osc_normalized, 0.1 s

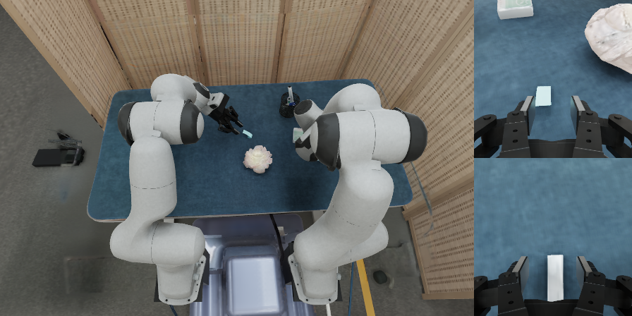R 432 -360 68, -8 -49 -87, -99 16 0, 47. L 567 33 63, -27 -72 -64, -94 34 1, 36. Camera -148 20 1126, 46 1 -89, 0 -100 -2

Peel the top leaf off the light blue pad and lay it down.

[0.000, -0.001, -0.006, 0.000, 0.000, 0.000, -0.09, -0.002, 0.002, 0.005, -0.007, 0.000, 0.003, 0.17]
